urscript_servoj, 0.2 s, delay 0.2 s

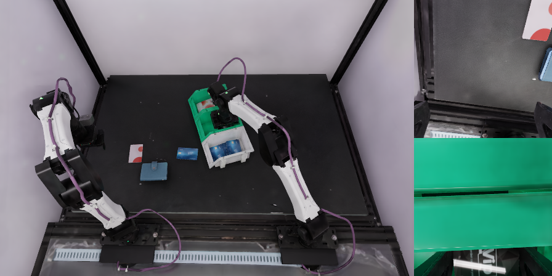R joints 33 145 127 -58 4 16, 465 -26 29, 23 5 -97, 27 -96 1, 53. L joints 30 95 88 -84 0 19, 251 444 186, -2 -1 -100, 17 -99 1, 86. Camera -170 11 970, 51 3 -86, 2 -100 -2
servoj([0.5681, 2.5322, 2.2121, -1.0204, 0.0772, 0.2815]) # right
rq_move(100) # right
servoj([0.5176, 1.6521, 1.5336, -1.4715, -0.0041, 0.3384]) # left
rq_move(1) # left

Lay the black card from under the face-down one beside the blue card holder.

servoj([0.5707, 2.5351, 2.3777, -1.1784, 0.0778, 0.2840]) # right
rq_move(103) # right
